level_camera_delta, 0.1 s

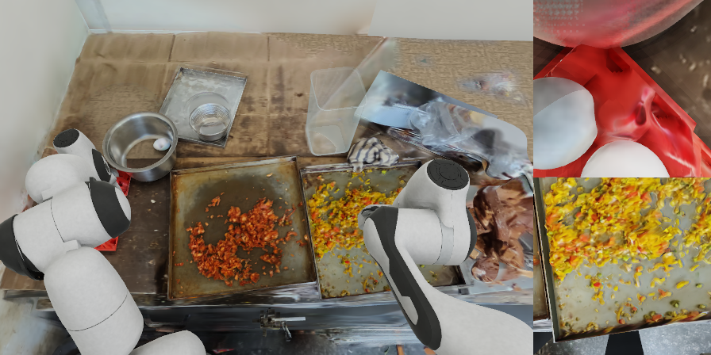R 299 844 316, -1 100 1, 100 1 -4, 78. L -537 1104 575, 1 100 1, 70 1 -71, 43. Camera 1164, -1 88 48, 100 1 0

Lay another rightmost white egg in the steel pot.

L504454489500500500498
